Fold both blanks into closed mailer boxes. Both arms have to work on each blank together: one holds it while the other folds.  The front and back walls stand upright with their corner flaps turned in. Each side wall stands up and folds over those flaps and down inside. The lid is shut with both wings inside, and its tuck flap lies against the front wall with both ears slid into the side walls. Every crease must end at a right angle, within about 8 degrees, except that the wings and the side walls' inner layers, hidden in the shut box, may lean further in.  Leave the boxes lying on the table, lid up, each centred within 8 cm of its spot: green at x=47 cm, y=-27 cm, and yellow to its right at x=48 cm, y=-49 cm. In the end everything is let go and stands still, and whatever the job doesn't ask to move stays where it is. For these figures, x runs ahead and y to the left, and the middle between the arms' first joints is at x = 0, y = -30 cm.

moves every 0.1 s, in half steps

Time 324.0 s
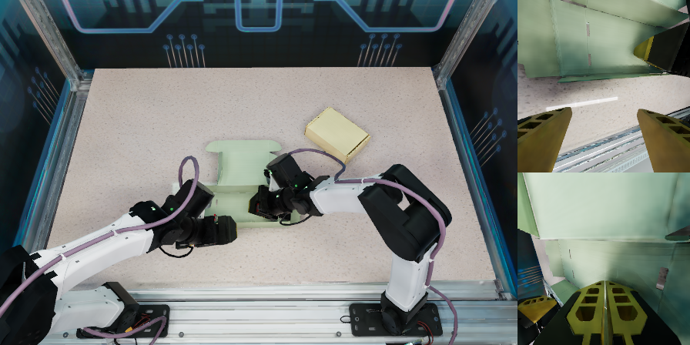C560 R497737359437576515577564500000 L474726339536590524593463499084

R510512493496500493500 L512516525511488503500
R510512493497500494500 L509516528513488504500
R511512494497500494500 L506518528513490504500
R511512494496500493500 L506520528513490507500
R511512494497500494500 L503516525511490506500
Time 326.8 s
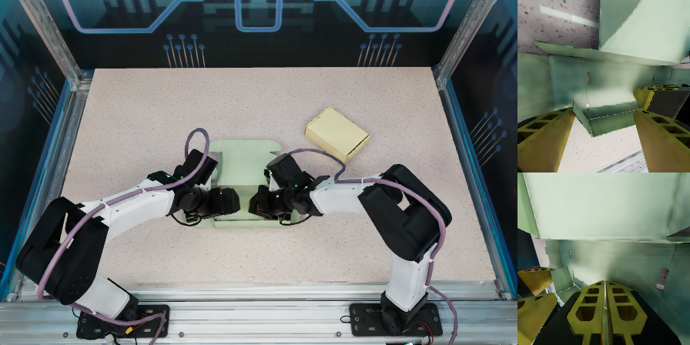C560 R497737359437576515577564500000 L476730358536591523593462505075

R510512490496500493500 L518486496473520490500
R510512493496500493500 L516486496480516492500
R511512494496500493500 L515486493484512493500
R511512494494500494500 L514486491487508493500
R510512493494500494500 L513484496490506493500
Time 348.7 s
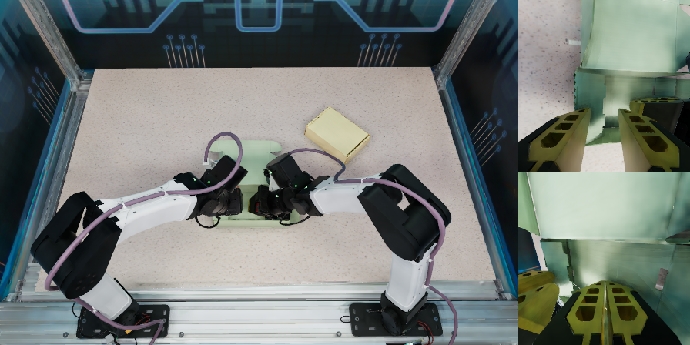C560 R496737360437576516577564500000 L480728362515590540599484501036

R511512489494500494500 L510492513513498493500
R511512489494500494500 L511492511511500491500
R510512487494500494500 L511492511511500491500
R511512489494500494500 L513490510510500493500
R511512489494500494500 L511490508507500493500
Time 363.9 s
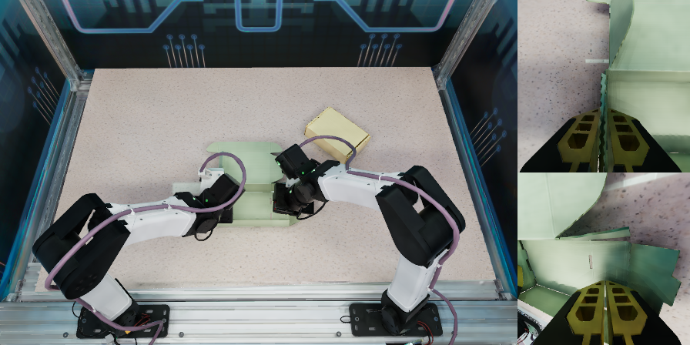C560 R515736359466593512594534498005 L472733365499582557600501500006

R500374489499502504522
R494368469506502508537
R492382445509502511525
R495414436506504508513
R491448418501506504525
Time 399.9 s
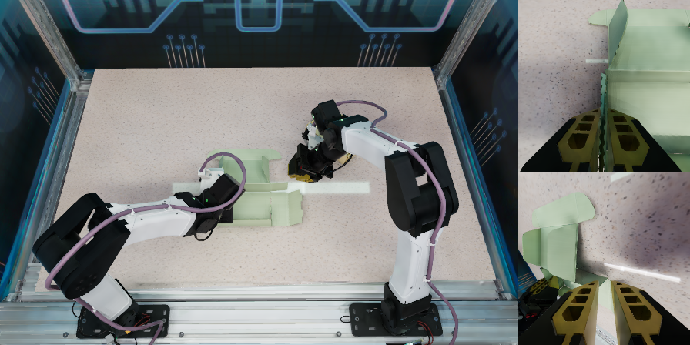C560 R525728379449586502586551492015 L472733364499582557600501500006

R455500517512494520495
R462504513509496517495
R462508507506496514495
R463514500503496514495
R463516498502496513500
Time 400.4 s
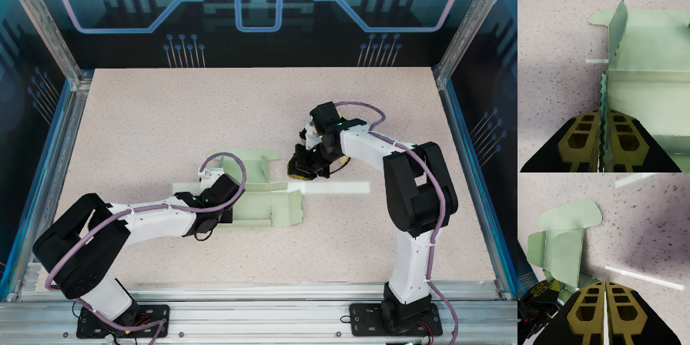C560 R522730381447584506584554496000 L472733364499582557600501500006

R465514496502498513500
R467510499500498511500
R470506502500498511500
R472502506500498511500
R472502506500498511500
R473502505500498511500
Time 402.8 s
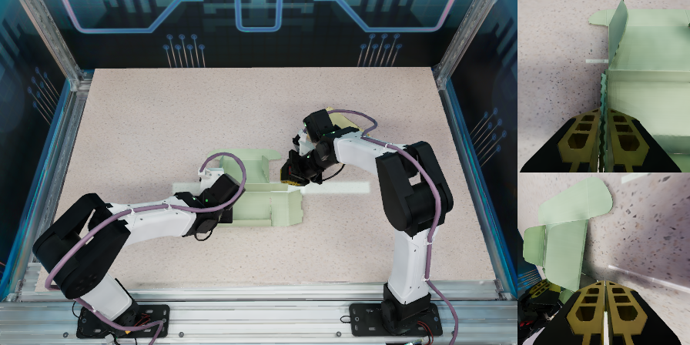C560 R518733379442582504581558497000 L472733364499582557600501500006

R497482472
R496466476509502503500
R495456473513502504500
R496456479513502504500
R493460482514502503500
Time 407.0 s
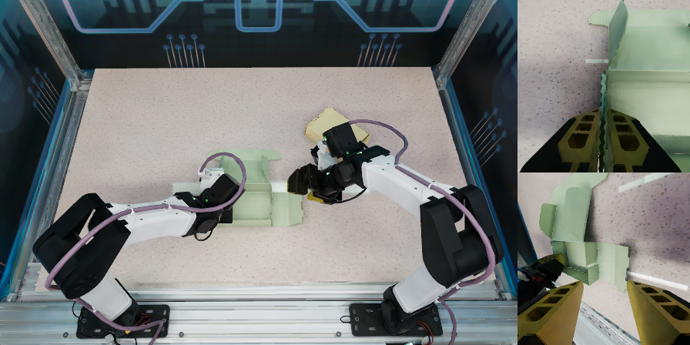C560 R526720363444582512583556498055 L472733364499582557600501500006

R507498482493496501500
R505498483493496501500
R505498483493496501500
R504498484494496500500
R503496489
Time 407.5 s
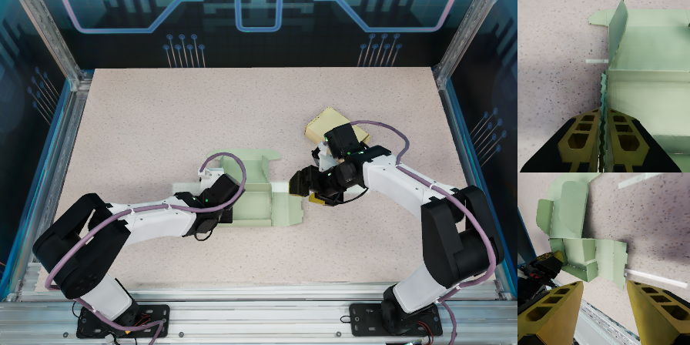C560 R527720361444582509583556498055 L472733364499582557600501500006

R500498494
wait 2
R499498504
R499498504
R499498504
R499498504
R499498504
R499498504
R499498504
R499498504
R499528504
R499554504
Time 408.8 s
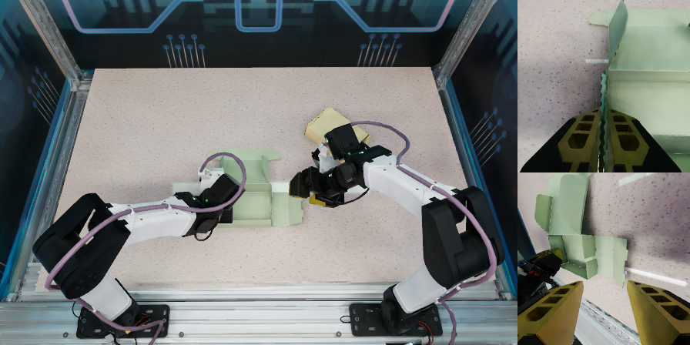C560 R527720360444582508583556498055 L472733364499582557600501500006

R499568504
R499578501499500501496
R499572504
R499552507
R493540507503500503494
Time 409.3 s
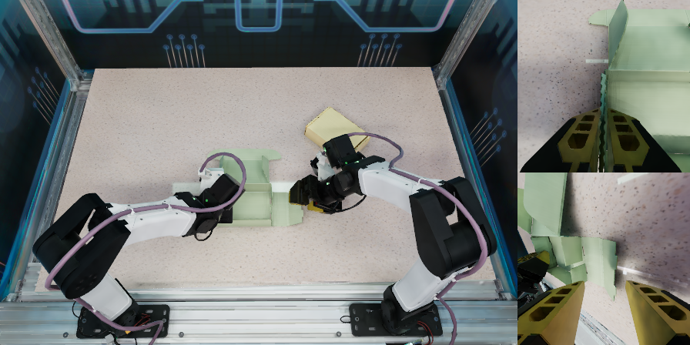C560 R527729360444583508583556497051 L472733364499582557600501500006

R490534504501500501495
R486536500500500500494
R484540496497500500494
R484540493496502499494
R482540493496500499494
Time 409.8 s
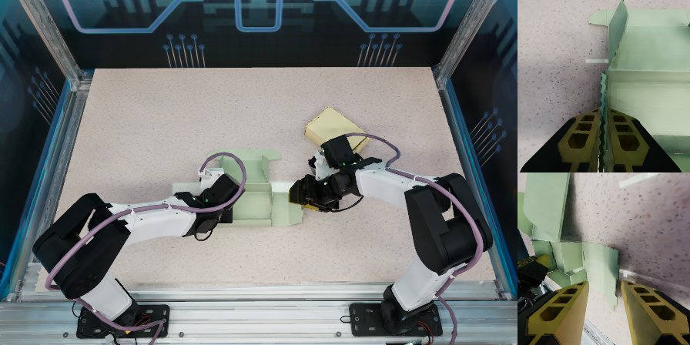C560 R526731362443582510582557499040 L472733364499582557600501500006

R486536492496502499494
R483526495496502499505
R479518493497502497507
R482518493497502497505
R487518499
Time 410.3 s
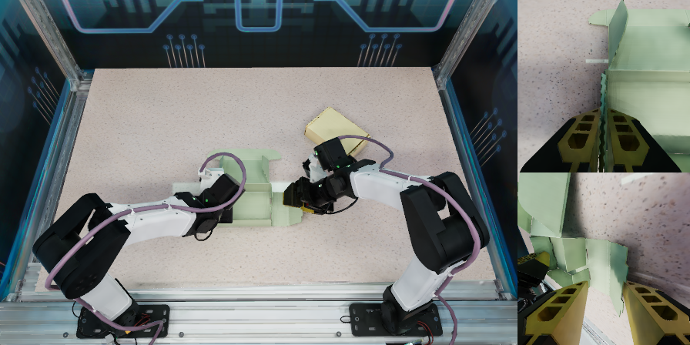C560 R523732360442581508582558499042 L472733364499582557600501500006

R496518504499504496500
R497518506
R497518506
R496518504
R497516506
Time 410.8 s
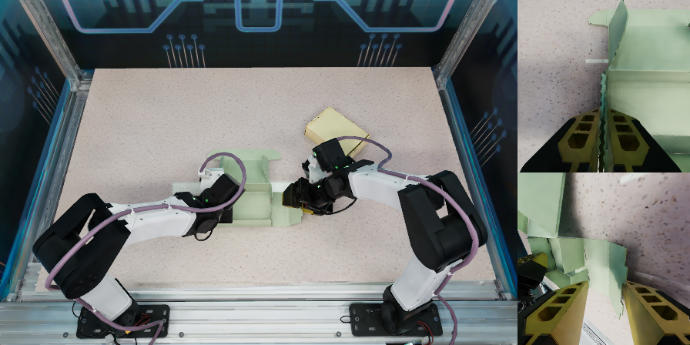C560 R522733360443582508582557498043 L472733364499582557600501500006

R497510506
R499504504
hold
hold
hold
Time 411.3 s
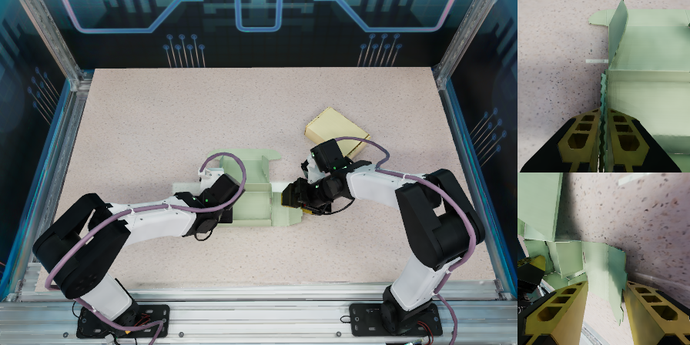C560 R522734361444582509583556498043 L472733364499582557600501500006

hold
R504490499500500500495
R510480498499500501495
R510482498499500501494
R508482497499500501494
R504484496499500501494
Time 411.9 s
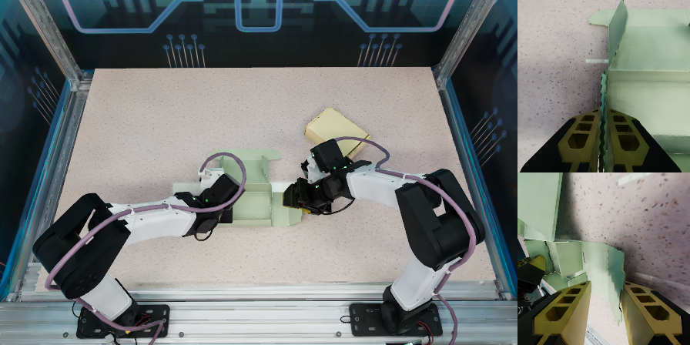C560 R522734361444582509583556498033 L472733364499582557600501500006

R504486496499500501494
R503496497499500501494
R501506496499500501494
R501506496499500501494
R503506497499500501494
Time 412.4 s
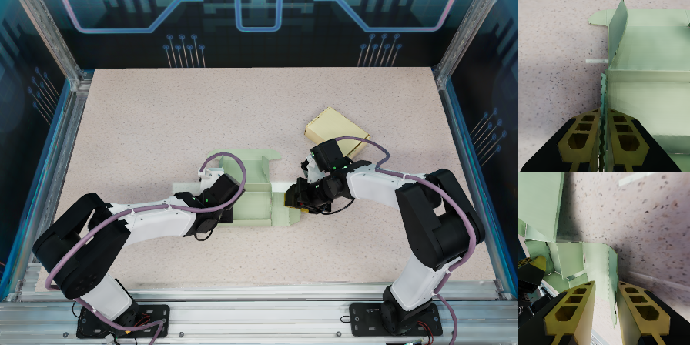C560 R522734361444582509582557498022 L472733364499582557600501500006

R504506496499500501494
R504506493497500500494
R504506493497500500494
R504506493497500500494
R504506493497500500495
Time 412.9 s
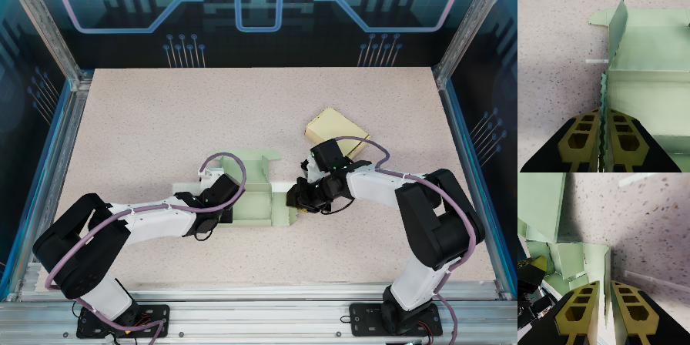C560 R522734361444582510582557498011 L472733364499582557600501500006

R504508493497500500495
R504506493497500500495
R501502496499498501495
R496498496
R496498496
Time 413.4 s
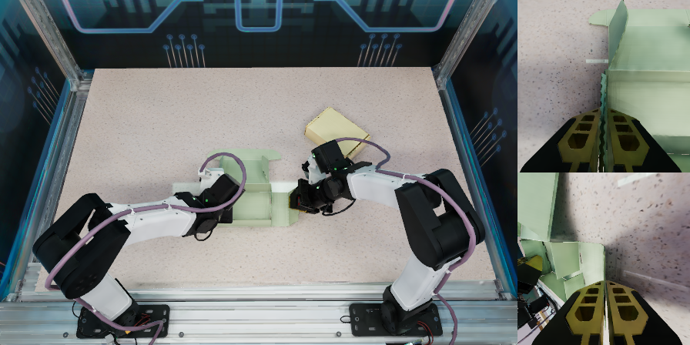C560 R523735361445583509583556499001 L471733364499582557600501500006

R496498496
R496498496
R496486496497500497500
R497474497497500492500
R490460499497502475500
R483446500498502459500
R476444499498502448500
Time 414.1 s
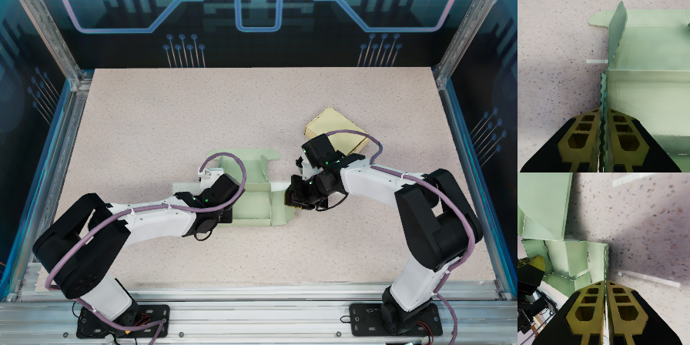C560 R519730361452587509588548499001 L471733365498582557600502501006

R479450496498504442500
R487470496498506439500
R507490493497506438500
R523496494498508442500
R530496495498506445500
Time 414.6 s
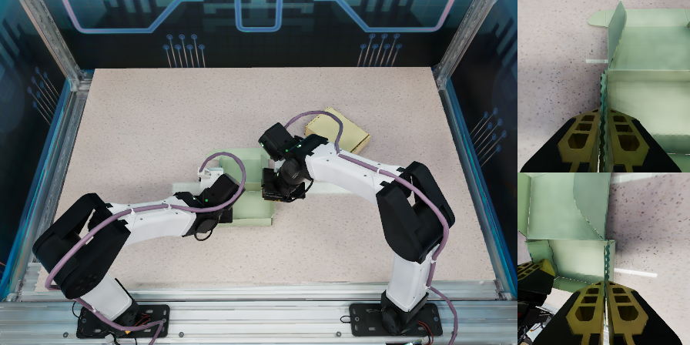C560 R509724362474596508597526501001 L471733365499582557600501501006

R530494495499506446500
R527492495499506446500
R527492495501506456500
R525490497501506453500
R521488498502506449500
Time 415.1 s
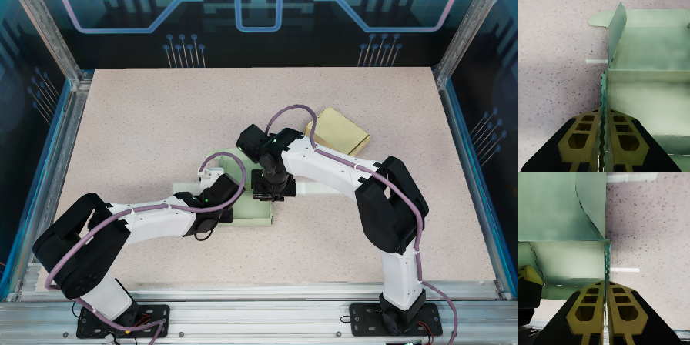C560 R508724362496600507600504500001 L471733365499582557600501501006

R521488498501504456500
R525490497503504469500
R525486497501504482500
R521486498501504484500
R521486498501504484500
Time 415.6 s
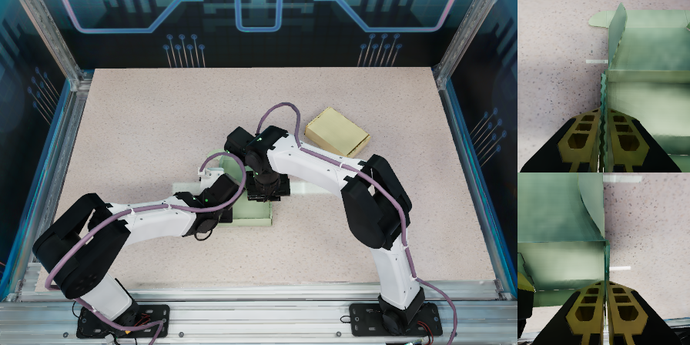C560 R508724362506600507600494500001 L471733365499582557600501500006

R521486498501504484500
R524490498503504486500
R523494500503502489500
R518496501503502491500
R510496501
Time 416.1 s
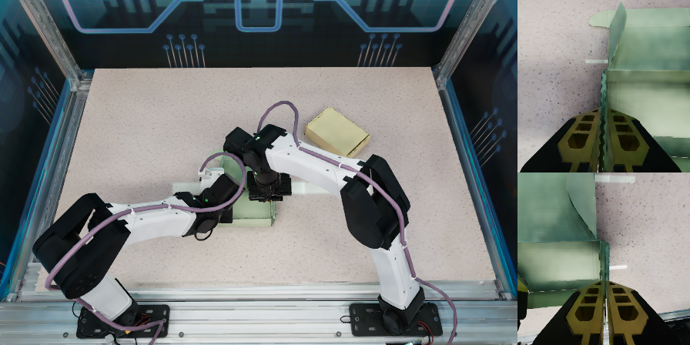C560 R510723361512599507599488498001 L472733365499582557600501500006

R506496503
R501498504
R499498504
R497498503
R497498503
R497498503
R497498503
R497498503
R497498503
R497498503
R497498503
R497498503501500501510
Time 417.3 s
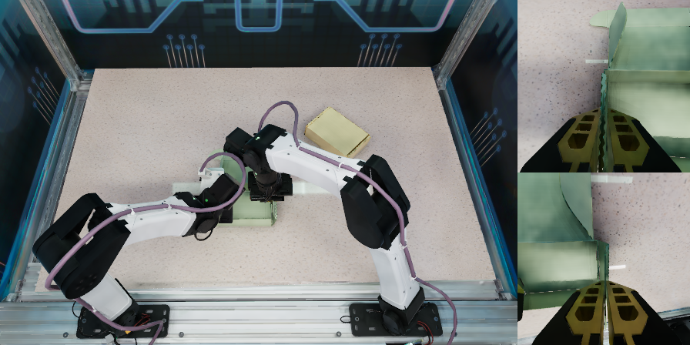C560 R511723361513599507599487498002 L472733365499582557600501500006

R497498503501500501510
R497498503501498501507
R497498500
R496498499
hold
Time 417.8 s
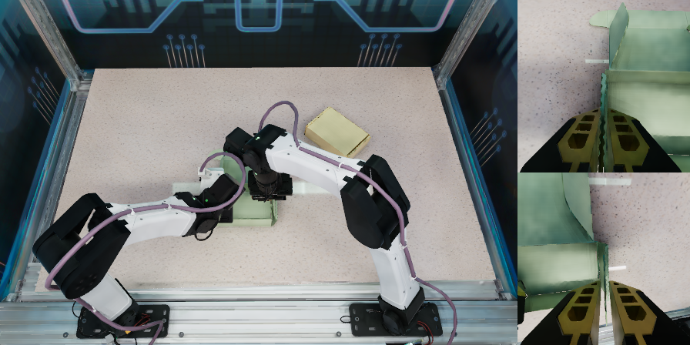C560 R511723362514599508599487496009 L472733365499582557600500501006

R486484494497498517515
R476468490498498534515
R470466488500498540515
R469468486505496541507
R467476493507498538510
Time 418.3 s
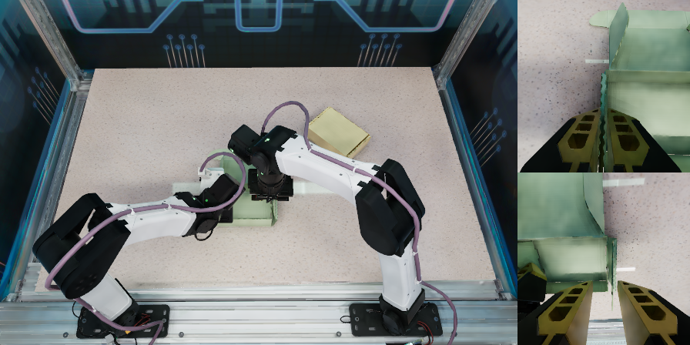C560 R508720360501599510600499497030 L472733365499582557600500501006

R467488496507498535506
R462494499505498538500
R459496502502498541500
R455500503500498540500
R455504506500498537500
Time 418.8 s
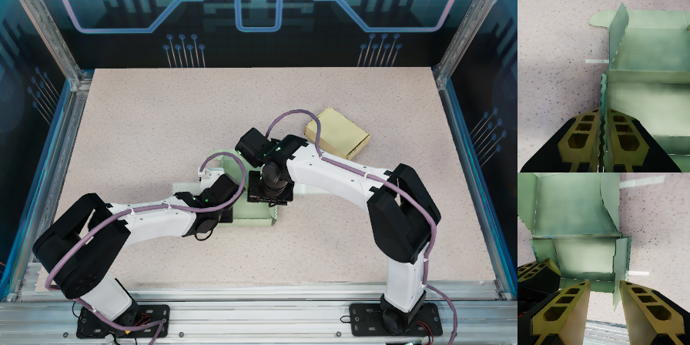C560 R504721359484598513599517497036 L472733365499582557600500501006

R463500503502498530500
R469500503500498523500
R475500503500500517500
R476502502500500514500
R482504499500500511500
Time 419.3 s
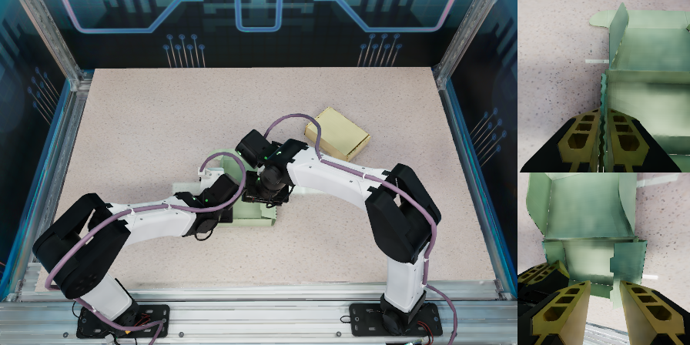C560 R501722360477596515597524498036 L472733365499582557600500501006

R486512494499500507500
R490518493496500504500
R491522494496500501500
R493524496
R493524493
R493524493
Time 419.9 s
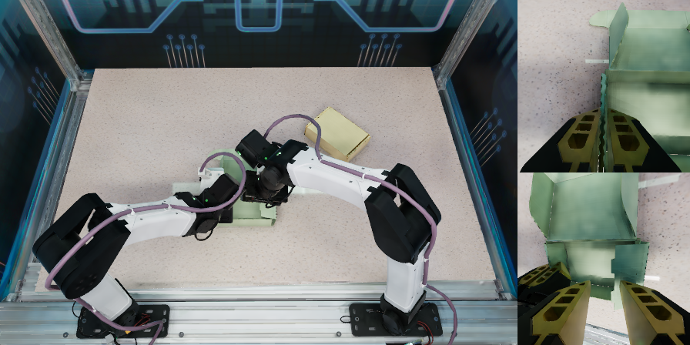C560 R500723361475596516597525498036 L472733365499582557600500500006

R493524493
R494524492
R494524492
R496524493
R496518493
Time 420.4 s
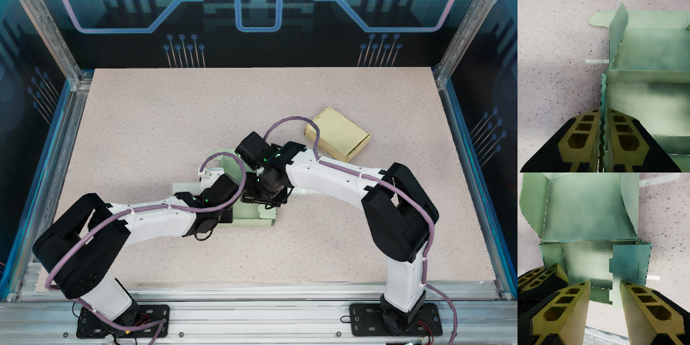C560 R500725361476596515597525497036 L472733365499582557600501500006

R496508496
R496500496
R497498497
hold
hold
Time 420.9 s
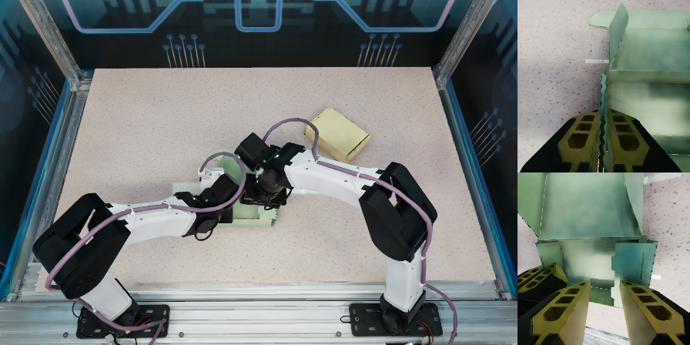C560 R499726360475596514597525497036 L472733365499582557600501500006

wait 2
R514490500500500486500
R528482500500500475500
R537482500500500469500
R542486502501500467500
R547494501500500469500
R545500500500500469500
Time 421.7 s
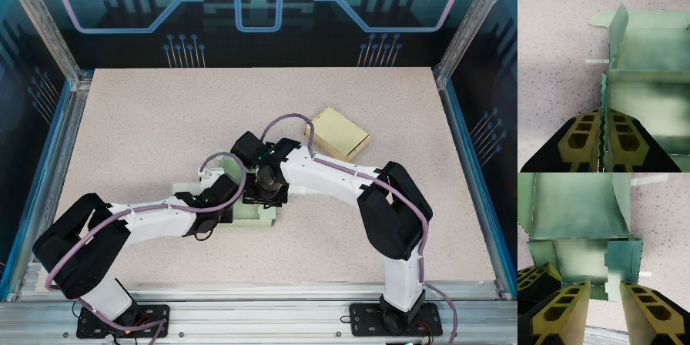C560 R502725360485598513599515497036 L472733365499582557600501500006

R541498501500500472500
R538496504501498473500
R535492504503498477500
R530492504503498480500
R524490504503498483500
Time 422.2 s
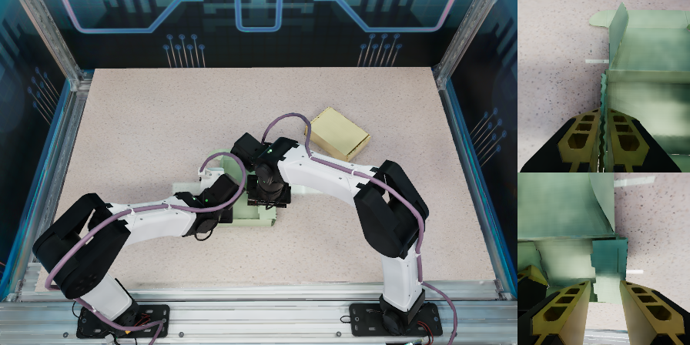C560 R506726359493599512600507496036 L472733365499582557600501500006

R520490505503498486500
R517490505503498489500
R516490504503498489500
R516490504503498489500
R513492504501498490500
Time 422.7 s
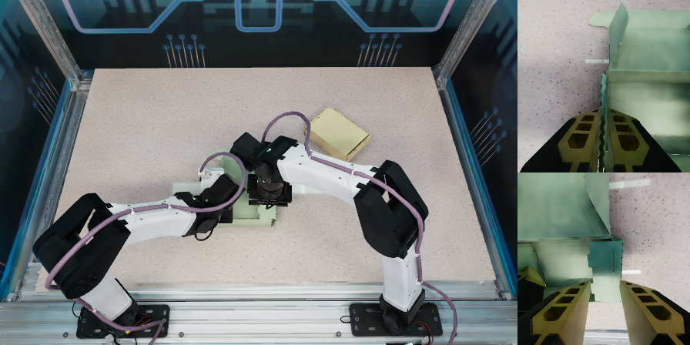C560 R507725360496599513600504496036 L472733365499582557600501500006

R510496501501498493500
R508500500
R504500499
hold
hold
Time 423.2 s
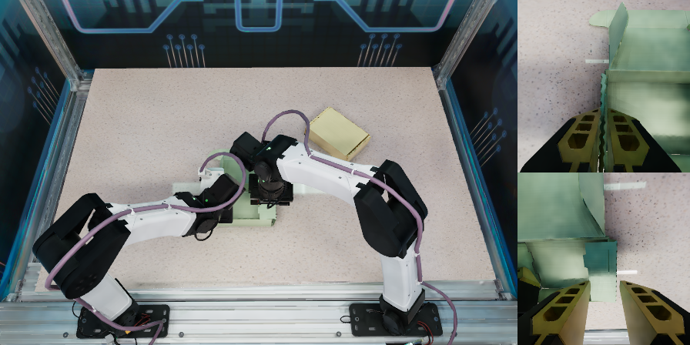C560 R508724360499599513600501497036 L472733365499582557600501500006

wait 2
R500510500499500499500
R500520500500500497500
R500528500
R499530501
R499530501
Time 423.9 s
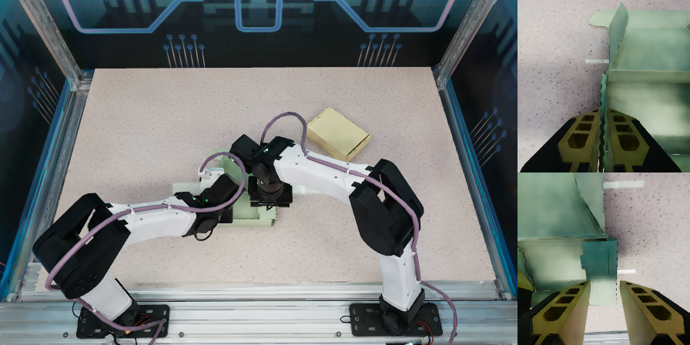C560 R508727360502599512600499497036 L472733365499582557600501500006

R500528503
R500530503501500501495
R500530503501500501495
R503530503501500501494
R504528501501500501494
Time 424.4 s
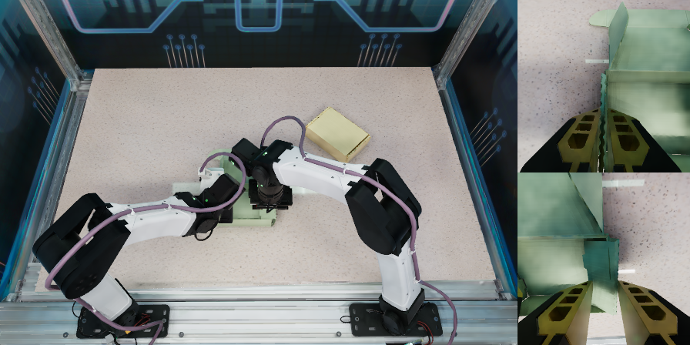C560 R509730359502599512600498498029 L472733365499582557600501500006

R504526504503500503494
R504520504503502503494
R503516506503502503494
R503512506503502503494
R503512506503502503494
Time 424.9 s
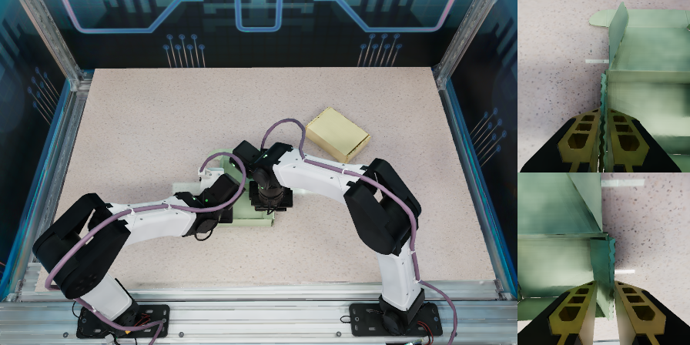C560 R509731359502599512600498498018 L472733365499582557600501500006

R503512506503502503494
R503512506503502503494
R501508504503502503495
R499502504503500503495
R497498503
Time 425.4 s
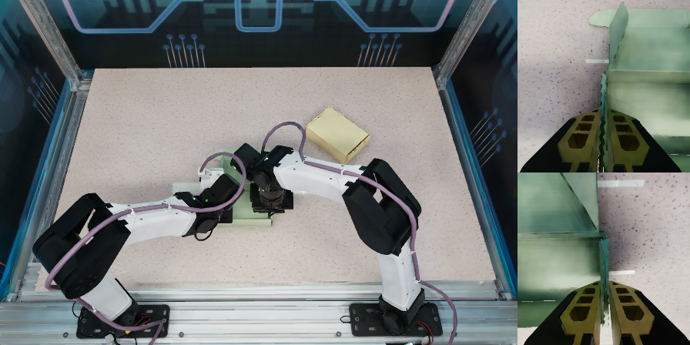C560 R509733359502599512600498498007 L471733365499582557600501500006

R497496503
R497496503
R496496501
R497496503500502503507
R497496503
R497496503
R496498501
R496498501
R496496501
R497496503
R496496501
R496498501
R496498501
R497498503
R497498503
R497498503
R497498503501500501516
R497498503501500501516
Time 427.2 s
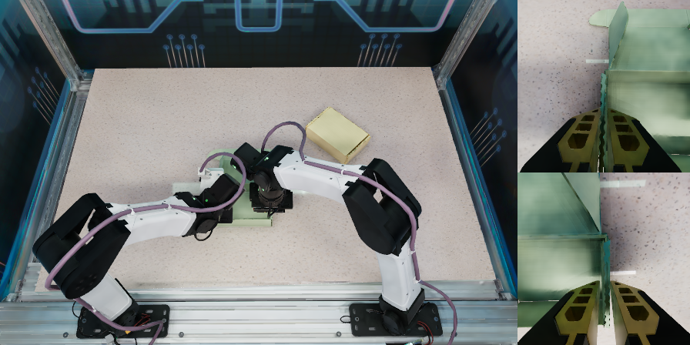C560 R508733360500599513600500498017 L471733365499582557600501500006

R500498500500500500510
R508498491
R510498490496498496500
R510500490497498494500
R507474493
R507450493
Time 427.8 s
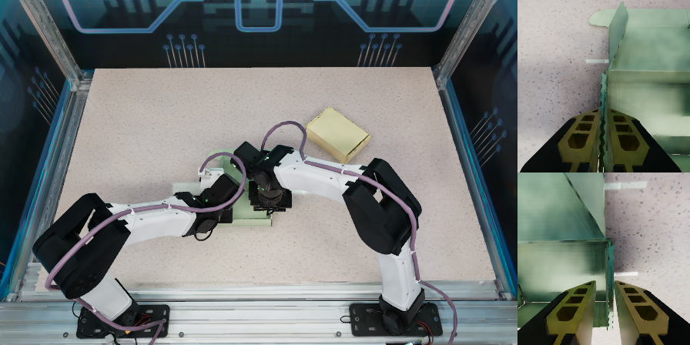C560 R508733360500599513600501498022 L471733365499582557600501500006

R506430494497498500500
R503414497500498506500
R506420494500498514500
R510432493499498518500
R528450511493498530513
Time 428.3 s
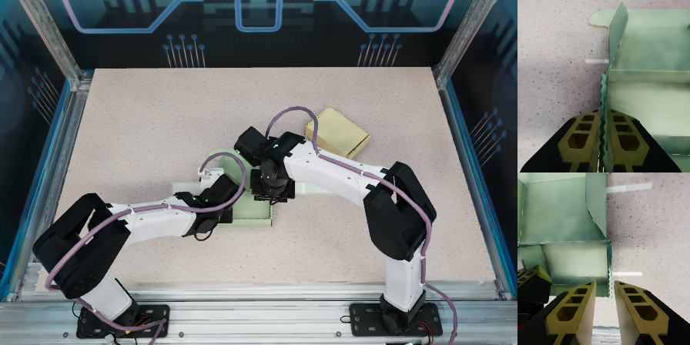C560 R508720361491598515599510496025 L471733365499582557600501500006

R547468529489494537513
R541486524489492528507
R530496535493488533518
R517498542496482535518
R519498546498482540510
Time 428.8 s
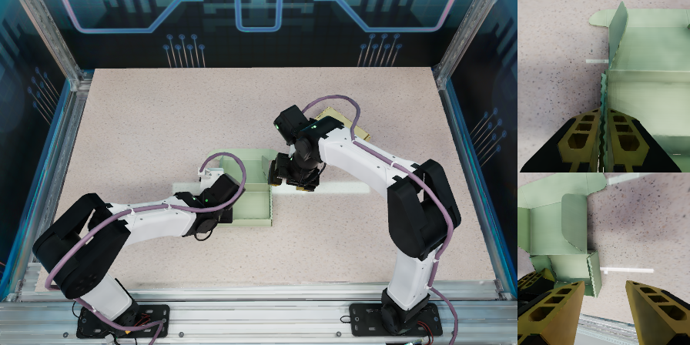C560 R519718369475596508596526491052 L471733365499582557600501500006

R516498569498484545519
R504506576498482548518
R485512558498480542510
R457514547498478545516
R437506536498478551515
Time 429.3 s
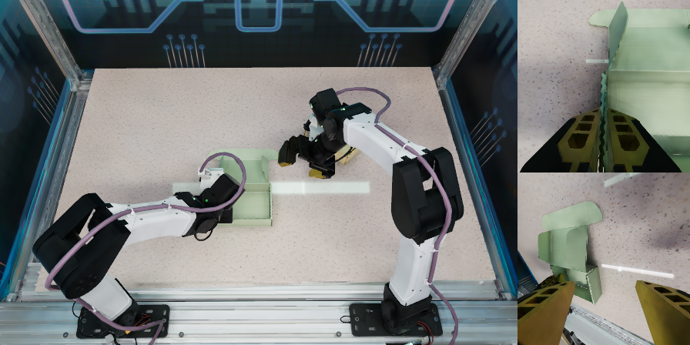C560 R525719379455589504589545490077 L471733365499582557600501500006

R425512525498480551509
R427522515496480547500
R439526508496484538500
R446528503492488531500
R453528502489494526500
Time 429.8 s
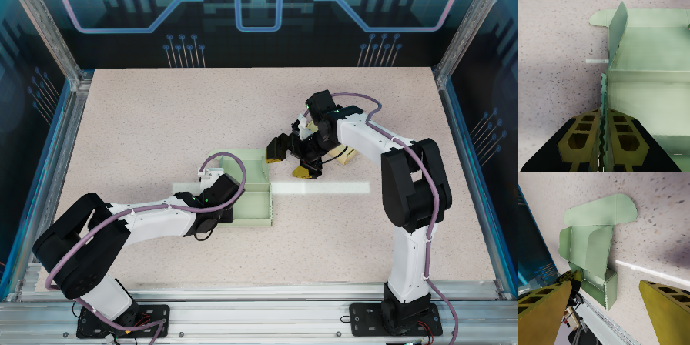C560 R515721382435576497576565494086 L471733365499582557600501500006

R456528499485496521500
R465522499486498517500
R469520500487498516500
R468516505487500516500
R465516505487500516500
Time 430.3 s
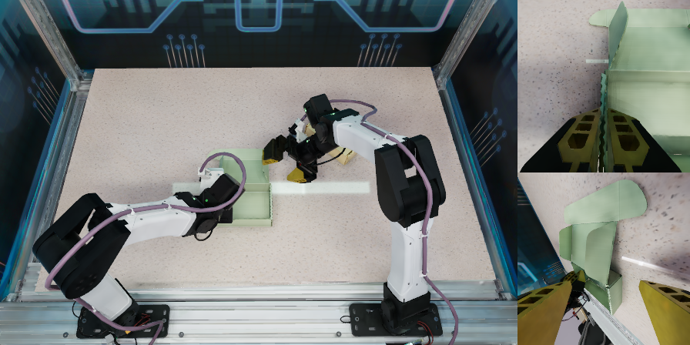C560 R512724382431572493572568487086 L471733365499582557600501500006

R463518506486500514500
R466514506489500514500
R469510506493498513500
R472506503496496510500
R475508503497496509500
